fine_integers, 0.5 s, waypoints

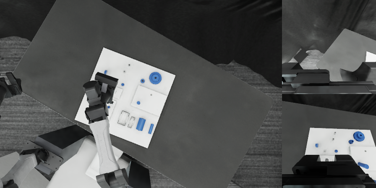R 430 101 67, 59 6 -80, 15 -99 3, 9. L 274 451 221, 60 44 -67, 57 -82 -3, 74. Camera 442 -57 1194, 4 2 -100, 47 -88 0
43035,10051,6740,-29605,-2332,-9775,929,27449,45139,22136,-25394,-7721,-11073,7393

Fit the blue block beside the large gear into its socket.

43450,10792,5166,-29512,-1936,-10036,0,27446,45119,22138,-25407,-7733,-11060,7393
